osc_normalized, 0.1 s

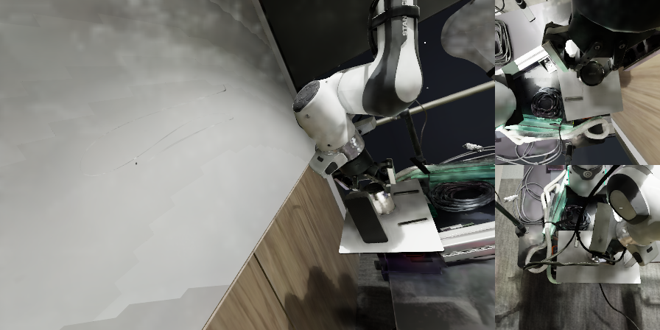R 320 33 123, -10 -40 -91, 98 -17 -3, 58. Camera 238 599 437, 60 -78 -17, -76 -48 -45

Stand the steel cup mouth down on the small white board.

[0.001, -0.002, -0.016, 0.000, 0.000, 0.000, 0.59]
